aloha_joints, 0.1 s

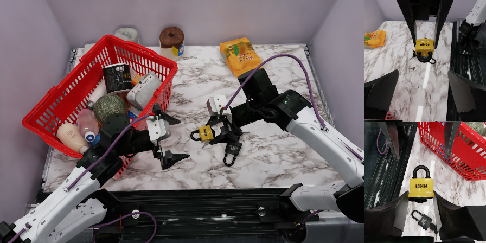R joints 35 74 73 -49 -50 -51, 184 -31 250, -13 86 -49, 97 20 10, 49. L joints -38 43 36 -1 38 12, 165 54 254, 23 -96 -13, -97 -22 -11, 104. Camera -162 56 938, 49 -1 -87, -2 -100 0
[-0.658, 0.748, 0.620, -0.022, 0.667, 0.209, 1.00, 0.616, 1.290, 1.268, -0.854, -0.878, -0.884, 0.47]

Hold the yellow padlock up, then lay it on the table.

[-0.658, 0.748, 0.620, -0.022, 0.669, 0.209, 1.00, 0.615, 1.293, 1.257, -0.851, -0.870, -0.883, 0.06]
